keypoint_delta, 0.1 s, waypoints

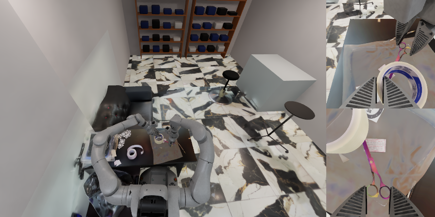R 120 1177 614, -1 100 -1, 68 1 73, 46. L -9 1130 689, 58 82 4, 7 0 -100, 13. Camera 1244, 2 73 68, 100 -3 0

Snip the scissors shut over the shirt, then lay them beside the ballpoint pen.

R523501507532501534472500467 L504500500499500513501500487
